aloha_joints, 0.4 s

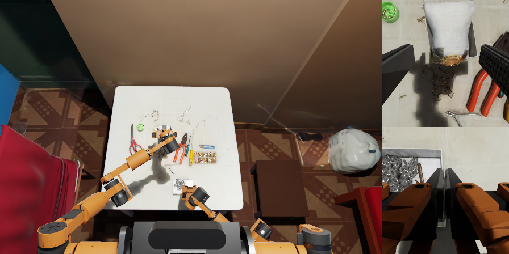R joints 109 -100 -137 -73 -14 76 50, 347 -17 30, 47 0 -88, 0 -100 0, 2. L joints -121 -100 147 -64 1 82 -60, 609 133 136, 37 9 -92, 7 -99 -7, 70. Camera 29 6 1496, 42 -2 -91, 0 -100 2
[-2.107, -1.754, 2.564, -1.117, 0.022, 1.432, -1.042, 0.97, 1.909, -1.751, -2.392, -1.282, -0.243, 1.321, 0.876, 0.02]

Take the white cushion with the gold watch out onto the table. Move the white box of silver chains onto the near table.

[-2.107, -1.754, 2.564, -1.118, 0.022, 1.432, -1.042, 1.00, 1.910, -1.750, -2.403, -1.246, -0.248, 1.290, 0.895, 0.00]
